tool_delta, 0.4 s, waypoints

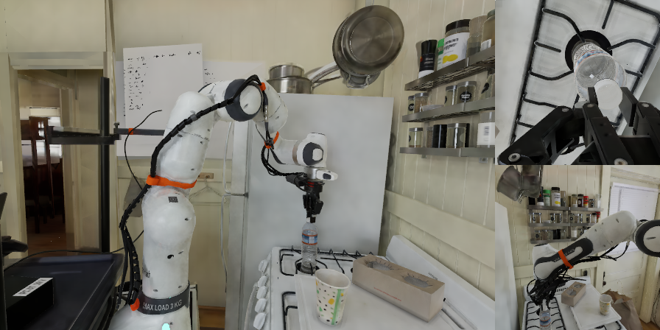R 277 300 987, 0 100 0, -20 0 98, 27. Camera 488, 0 9 100, 100 -5 0

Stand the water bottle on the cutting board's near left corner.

R501499422500501500473
